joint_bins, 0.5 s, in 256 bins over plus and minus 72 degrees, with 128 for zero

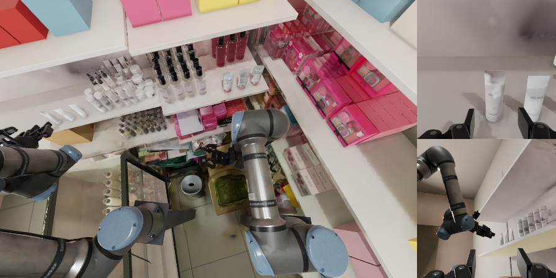R joints 100 -5 89 -341 -34 75, 339 112 -120, -1 84 55, 100 2 -1, 50. L joints 146 -64 126 -215 -123 16, 349 810 80, 87 31 -38, 34 -94 1, 52. Camera 76 2 650, 41 9 -91, 9 -99 -6

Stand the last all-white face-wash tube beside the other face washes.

128 128 128 128 128 128 146 130 126 129 129 127 129 150
